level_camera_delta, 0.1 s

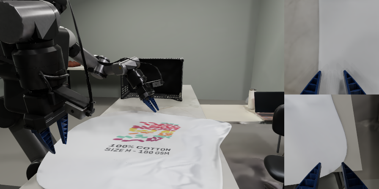R -200 218 456, 4 98 20, -37 20 -91, 33. L 70 308 1052, 56 79 -26, -41 -1 -91, 35. Camera 337, 0 21 98, 100 0 0

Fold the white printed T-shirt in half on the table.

R488526495491501502507 L499497507500500500508
